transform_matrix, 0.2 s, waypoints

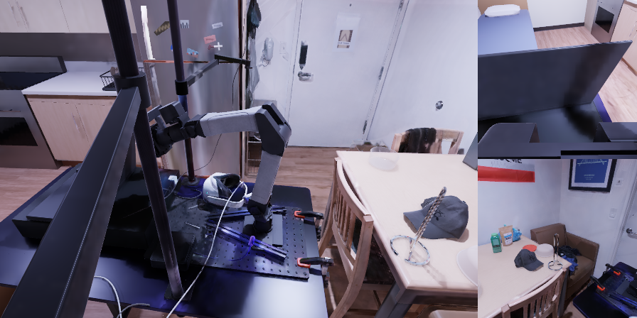R -421 93 350, -89 13 -43, 15 99 -1, 19. Camera -4 -630 831, -11 83 -54, 99 13 0
matrix: -0.426 0.152 -0.892 -0.421 0.070 0.988 0.134 0.093 0.902 -0.005 -0.431 0.350; gripper: 0.019

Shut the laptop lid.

matrix: -0.326 0.143 -0.934 -0.456 0.052 0.990 0.133 0.096 0.944 -0.005 -0.330 0.342; gripper: 0.012
